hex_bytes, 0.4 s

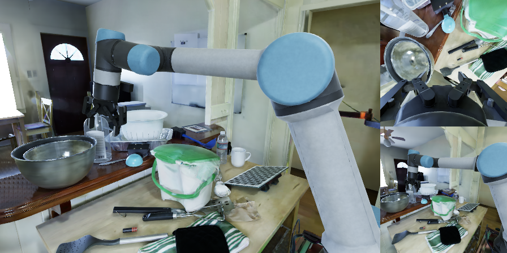R -280 199 678, -20 98 6, 94 21 -28, 85. Camera 405, 0 26 96, 100 -1 0

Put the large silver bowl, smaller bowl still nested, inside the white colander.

7CC76C8767FD7FF7F8003
